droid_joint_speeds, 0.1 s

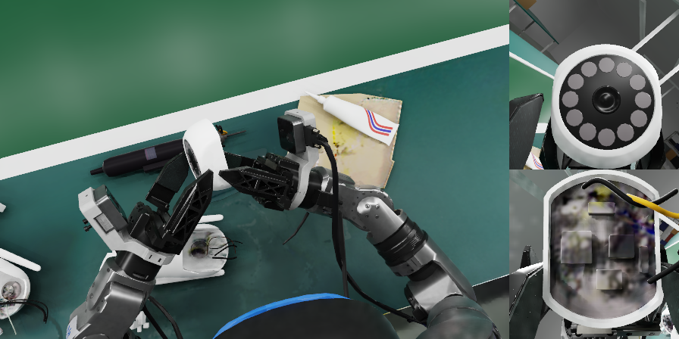R joints -25 -23 17 -9 97 28 34, 263 16 238, 30 80 52, 61 25 -75, 62. L joints -17 10 24 -39 -99 59 11, 264 43 254, 63 -72 30, -62 -23 75, 82. Camera 109 18 691, 29 -9 -95, -28 -96 0

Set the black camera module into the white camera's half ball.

[-0.01, 0.00, 0.01, 0.00, 0.01, 0.01, 0.01, 0.74, 0.05, -0.02, 0.03, 0.00, 0.04, -0.01, -0.05, 0.50]
